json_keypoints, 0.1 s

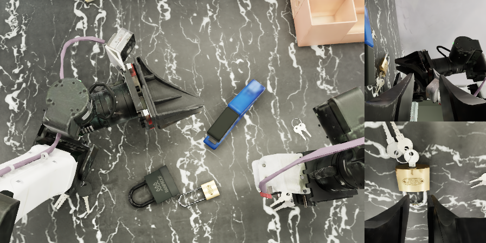R 207 -227 60, -1 25 -97, 100 5 0, 22. L 339 -29 143, 26 -97 -2, 2 -1 100, 29. Camera 160 10 750, 24 -3 -97, -10 -100 1
{"right": {"points": [208.3, -257.2, 176.2, 186.1, -228.2, 60.0, 227.9, -226.1, 60.0]}, "left": {"points": [307.4, 87.3, 144.3, 339.1, -28.8, 167.0, 338.1, -28.3, 118.0]}}

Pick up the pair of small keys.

{"right": {"points": [222.1, -257.3, 190.8, 210.6, -227.1, 74.3, 239.2, -233.0, 73.6]}, "left": {"points": [305.7, 86.8, 139.6, 323.3, -32.4, 162.3, 322.2, -31.6, 112.6]}}
